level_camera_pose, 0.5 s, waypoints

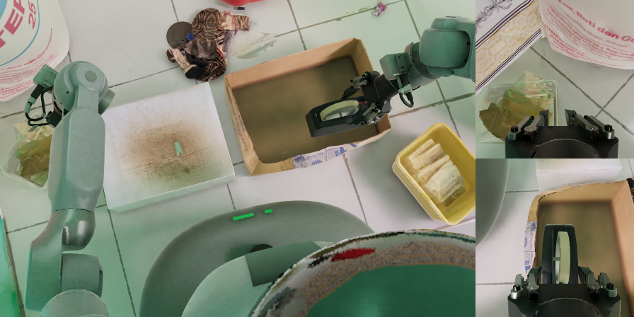R 241 1067 313, -40 91 -12, -27 1 96, 56. L -433 1155 327, -48 87 5, 44 19 88, 25. Camera 1262, 0 98 19, 100 0 0
R560767328460591488473501596056 L392789332452587505544519588025

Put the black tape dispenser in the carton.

R562766329461591487470500595016 L392789332452588506545519588024
